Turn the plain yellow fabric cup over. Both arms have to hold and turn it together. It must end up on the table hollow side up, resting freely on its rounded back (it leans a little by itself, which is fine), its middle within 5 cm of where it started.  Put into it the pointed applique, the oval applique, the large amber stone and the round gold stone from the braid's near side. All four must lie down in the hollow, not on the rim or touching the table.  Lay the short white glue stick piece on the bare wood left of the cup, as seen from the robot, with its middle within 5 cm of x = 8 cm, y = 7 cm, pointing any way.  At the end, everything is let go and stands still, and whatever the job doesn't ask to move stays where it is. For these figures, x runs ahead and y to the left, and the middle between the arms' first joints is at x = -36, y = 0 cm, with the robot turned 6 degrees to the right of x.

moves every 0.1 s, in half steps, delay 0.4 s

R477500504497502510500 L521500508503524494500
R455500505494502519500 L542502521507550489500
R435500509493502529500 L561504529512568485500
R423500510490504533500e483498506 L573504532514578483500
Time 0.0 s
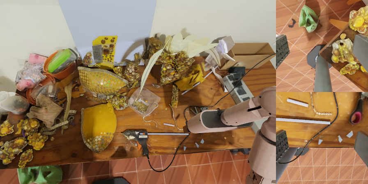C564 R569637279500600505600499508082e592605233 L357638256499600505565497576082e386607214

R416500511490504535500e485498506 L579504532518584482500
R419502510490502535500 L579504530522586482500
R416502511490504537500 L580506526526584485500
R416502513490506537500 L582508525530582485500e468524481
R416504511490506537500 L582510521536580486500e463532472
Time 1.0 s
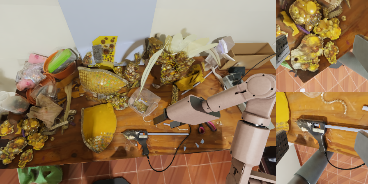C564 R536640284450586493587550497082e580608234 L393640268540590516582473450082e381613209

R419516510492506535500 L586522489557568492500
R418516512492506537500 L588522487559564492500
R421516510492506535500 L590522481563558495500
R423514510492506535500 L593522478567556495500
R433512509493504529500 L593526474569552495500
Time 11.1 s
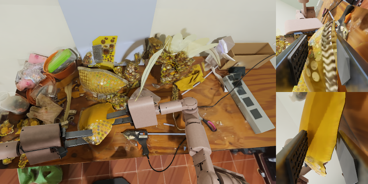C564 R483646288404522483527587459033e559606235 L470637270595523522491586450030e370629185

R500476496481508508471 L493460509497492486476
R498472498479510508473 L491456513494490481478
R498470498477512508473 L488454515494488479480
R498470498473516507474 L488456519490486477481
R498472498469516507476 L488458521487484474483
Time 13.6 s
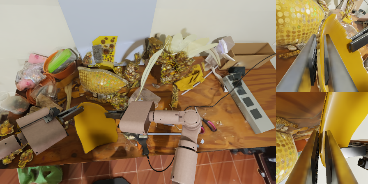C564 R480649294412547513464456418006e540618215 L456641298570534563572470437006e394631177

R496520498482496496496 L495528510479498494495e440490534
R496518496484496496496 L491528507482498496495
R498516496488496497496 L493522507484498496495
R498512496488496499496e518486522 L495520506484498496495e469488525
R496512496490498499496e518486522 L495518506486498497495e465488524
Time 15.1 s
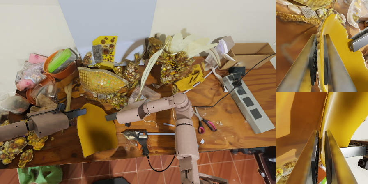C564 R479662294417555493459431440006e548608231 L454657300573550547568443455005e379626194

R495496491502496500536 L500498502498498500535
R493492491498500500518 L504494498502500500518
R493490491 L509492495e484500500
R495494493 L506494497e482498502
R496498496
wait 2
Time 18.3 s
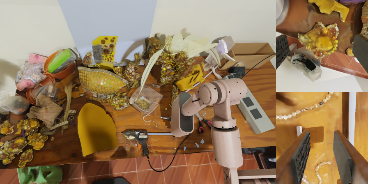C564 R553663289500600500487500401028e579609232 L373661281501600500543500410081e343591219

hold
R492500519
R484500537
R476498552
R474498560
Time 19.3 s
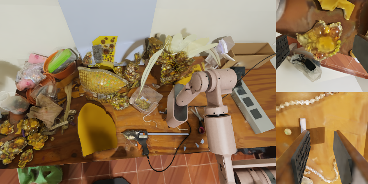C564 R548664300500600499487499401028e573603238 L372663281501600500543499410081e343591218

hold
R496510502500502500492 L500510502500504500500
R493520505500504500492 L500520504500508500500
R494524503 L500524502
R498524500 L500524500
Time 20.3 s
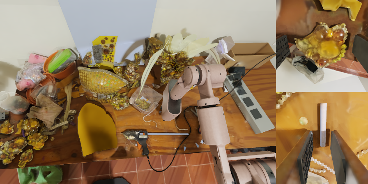C564 R545668306500600500486500401021e568599241 L372667282501600500540500408081e344593218

hold
R502502500 L500502500
R500504500 L500504500
hold
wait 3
R500502500 L500504500
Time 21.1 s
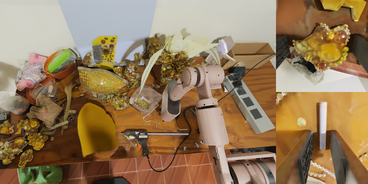C564 R545669305500600500486500401021e568599241 L372669282501600500540500408081e344593218

R500504500 L500504500
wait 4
R500502500500500500486 L500502500500500500479
R500502500500500500486 L500502500500500500479
R500500502500500500495 L500500500500500500490
R500500502 L500500498500500500493
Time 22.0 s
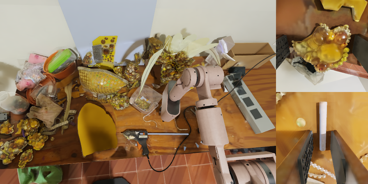C564 R545670305500600500486500401021e568599241 L372669282501600500540500408081e344593218

L500500498500500500493
L500500500500500500493
R502486500502500500507 L500486496
R502472500 L503472490
R502454500 L503452490
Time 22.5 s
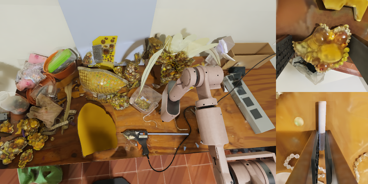C564 R545670305499600499485499401006e568599241 L371669283501600501540500408068e344593218

R500438502 L501438492
R500458504 L500458498
R500486502 L500486502
hold
hold
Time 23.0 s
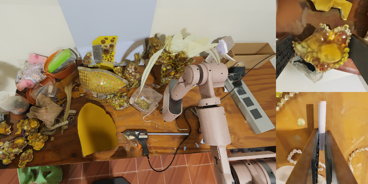C564 R546664304500600499485499401006e568598241 L373663280501600500539500408068e343593218

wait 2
L532488499
L564476501502500496490
L598466502507502493490
L613460500507502493490
L625464501507502493490
L631470502507502493490
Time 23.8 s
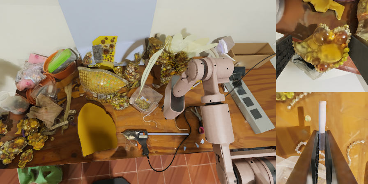C564 R546659305500600500485500401006e568597243 L375658280501600500541500409068e344591219

L637482500509502491490e587520513
L641490501509502491490e594522508
L645498497507502491490
L645498499507502493490
L641500501507502493490
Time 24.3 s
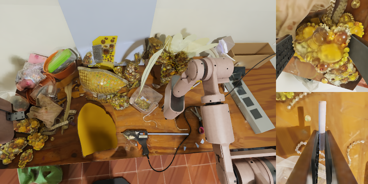C564 R546659305500600500485500401006e568597242 L405650280507600506541503409068e359592224

L641502501507502493490
L626514503505502492490
L614522506505502494490
L595534510
L585542511502502498490
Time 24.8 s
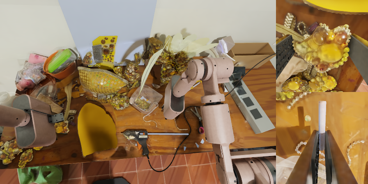C564 R546659305500600500485500401006e568597242 L440649281514598513541506409068e381594226

L563542509
L550538507
L530530505
L512522505
L502512502500500500515e500504498
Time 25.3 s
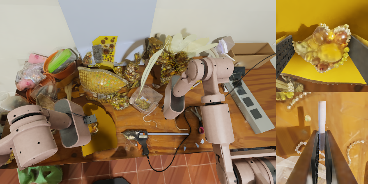C564 R546659305500600500485500401006e568597242 L465658283518597516541507409068e399591225

L502502500500500498515e500508496
L502500500500500500508
hold
Le500506496
Le498510496
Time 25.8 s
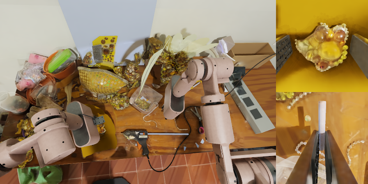C564 R546659305500600500485500401006e568597242 L470664284518597516541507409078e403588225

Le498508496
Le500508496
Le498508496
Le498510496
Le498510496
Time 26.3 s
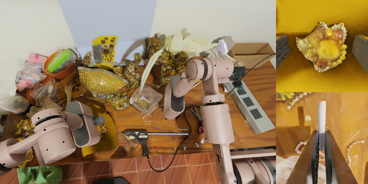C564 R546659305500600500485500401006e568597242 L470664285518597516540507409081e403588226

Le498510496
L488476497
L479454492500498500500
R476488479500488502500 L461446490500488498500
R452476457502478502500 L441448488498480500500e458524498
R430466436504468504500 L413466487494460499460e451540489
R419462425503460506500 L395482483492440497460
R412462422503458508500 L380500479490432499468
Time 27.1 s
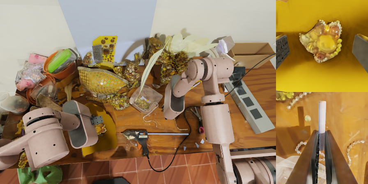C564 R545659305500600500486500401006e568597242 L468658283518597516542507410081e400589226

R406462422503458508500 L372506478490428499482
R395472431505454507500 L369508480488426499492
R385482442507452507500 L370508478488424499500
R374492451509452507500 L372508478488424499500
R368498456511452507500 L372508478490424497500
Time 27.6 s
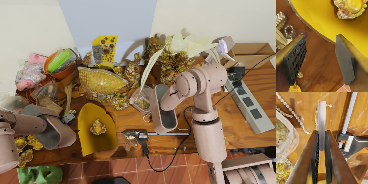C564 R526650288494600502517503401006e564603237 L444651278512598517580501439034e387598223

R364500457511452507500e428498478 L372506478490424497500
R363500459509450507500e428492480 L372506476488424499500
R362502459509450507500 L374506479488424499500
R363502459511452507500 L374506479488424499500
R365504460511454507500 L383510480490430497500
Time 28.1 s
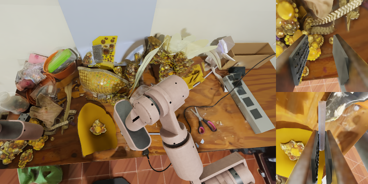C564 R496647275487599506556512418006e551604234 L412652273504599512600496506029e375607216

R369506462509454507500 L395514481492436497500
R383522466509460507500e452470493 L425530486494458499500
R396536471508466505500e461476492 L453542491496476500500
R422554478506472503500 L477544494498488500500
R433564483506480503500 L488542495
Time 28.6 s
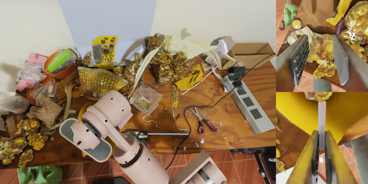C564 R461648264477597506585523452006e534600229 L381654268501600503574497568029e367611211

R453560489506488503500 L494524497
R467554488502492502500 L496508498
R483540494e494492501
R492528497e499490506
R496512500502500498514
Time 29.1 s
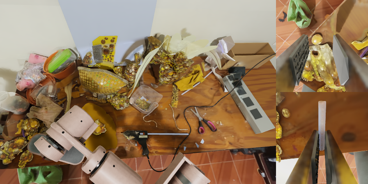C564 R439660259472596506593528476006e525596226 L372663267501600501561499579029e363614206

R498502500502500498513
R500498500500500500505
hold
hold
hold
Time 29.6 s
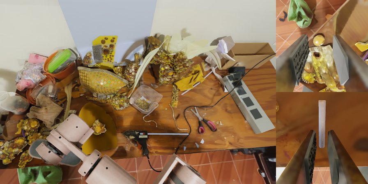C564 R436668258472596506593529479016e523596224 L372664266501600500561499579029e363615206

hold
R500488500 L494510501500490500500
R500478500 L488520501498480500500
R502466500 L490524499498486500500
R504460500 L498524500
R504458500 L500516498
R504456500e508478523 L500508498
R502456502e507474525 L502502498
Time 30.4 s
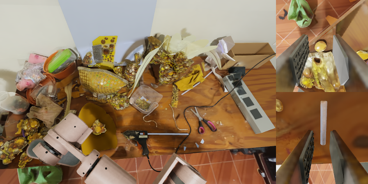C564 R436666258472596506594528479019e523595225 L370666267501600500555500584029e363615205

R504458504 L504502496
R502464502 L504504498
R502468500 L502506500
R502482500 L500504500500500500481
R500494500e505492509 L500502498500500500481
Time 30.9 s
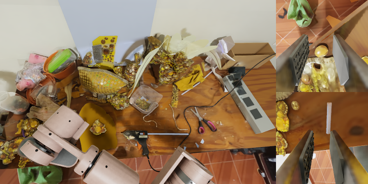C564 R437655258472596506593529479019e524591229 L370669266501600500554500584029e363616204

Re505492509 L500502498502500500491
L500500498500500500495
L502500500500500500495
L502500500500500500495
L498486502500500500505
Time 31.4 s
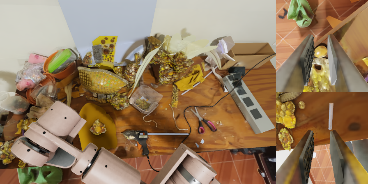C564 R437649258472596506593529479019e524588231 L370669266500600500554500584016e363616204

L496472502
L496452504
L498438504
L500458504
Re505492509 L500486504
Re505492509
